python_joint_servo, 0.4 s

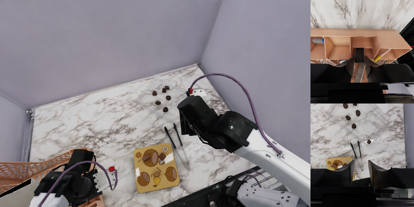R joints 28 77 76 -56 25 32, 298 -213 222, 62 -15 -77, -22 -97 1, 44. L joints -23 85 59 -66 -4 61, 220 263 97, 0 9 -100, -99 -11 -1, 37. Camera 125 -10 756, 50 -17 -85, -34 -94 -1
right.servo_j([0.481, 1.342, 1.321, -0.985, 0.435, 0.560])
right.gripper.move(0.044)
left.servo_j([-0.408, 1.484, 1.037, -1.154, -0.074, 1.062])
left.gripper.move(0.037)

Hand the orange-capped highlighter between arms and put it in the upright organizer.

left.servo_j([-0.433, 1.474, 1.197, -1.311, -0.051, 1.035])
